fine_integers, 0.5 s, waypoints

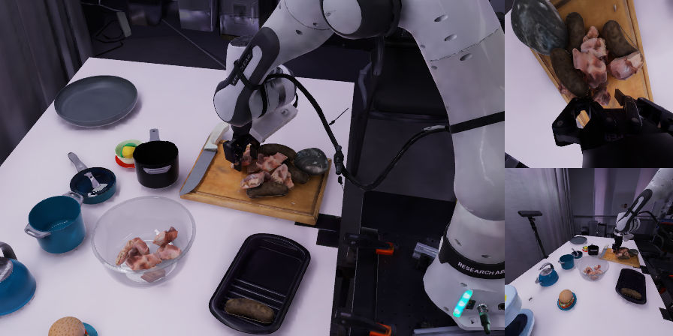R 489 -332 54, 1 0 -100, 49 87 0, 59. Camera 260 712 970, 15 -74 -66, -98 -20 0
48878,-33220,5401,7985,30320,2,5855

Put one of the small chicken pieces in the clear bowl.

49466,-33584,4691,8313,30302,-79,1422
